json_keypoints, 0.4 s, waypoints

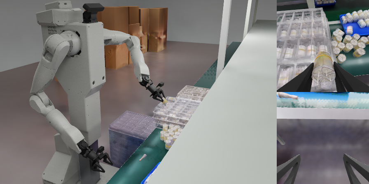R 347 -262 -53, 92 -3 -39, -3 -100 1, 89. L 495 335 220, 80 -9 -59, -13 -99 -3, 40. Base. Camera 1109 -1408 955, -40 85 -34, 90 43 0
{"right": {"points": [237.0, -258.0, -5.5, 349.1, -207.4, -53.3, 345.5, -316.8, -52.2]}, "left": {"points": [398.5, 345.4, 291.3, 490.8, 305.5, 219.4, 498.5, 364.6, 221.2]}, "base": [0.0, 0.0, 0.000]}

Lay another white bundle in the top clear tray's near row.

{"right": {"points": [237.1, -257.9, -5.3, 349.1, -207.5, -53.3, 345.4, -316.7, -52.2]}, "left": {"points": [367.4, 490.5, 257.9, 480.2, 460.6, 221.1, 482.8, 508.4, 221.3]}, "base": [0.0, 0.0, -0.001]}
